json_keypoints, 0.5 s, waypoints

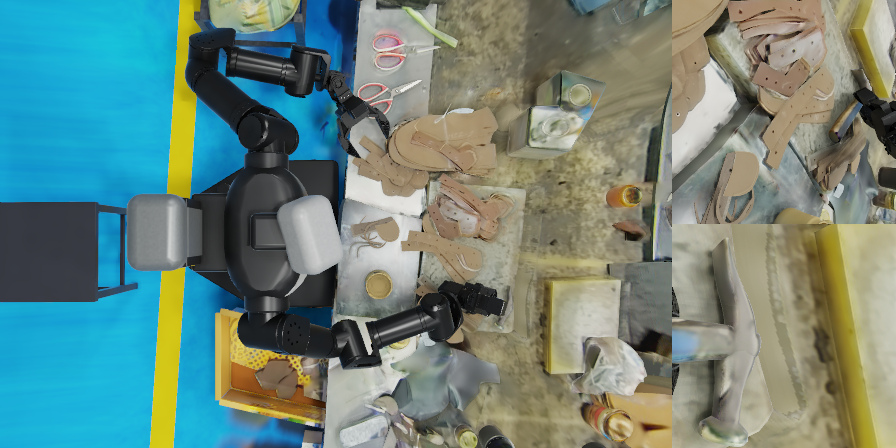R 650 -222 55, 61 -20 -76, -30 -95 0, 29. L 277 241 190, 49 -70 -53, -82 -57 0, 92. Camera 158 -13 2000, 0 2 -100, 100 -1 0
{"right": {"points": [576.6, -198.8, 146.5, 657.7, -198.6, 54.6, 643.0, -245.7, 54.8]}, "left": {"points": [218.0, 324.9, 253.5, 230.7, 209.3, 190.2, 322.4, 273.6, 190.3]}}

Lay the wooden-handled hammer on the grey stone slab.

{"right": {"points": [577.0, -197.9, 145.5, 661.4, -186.7, 53.9, 641.0, -254.2, 54.0]}, "left": {"points": [217.9, 325.0, 253.4, 230.6, 209.3, 190.1, 322.6, 273.9, 190.2]}}
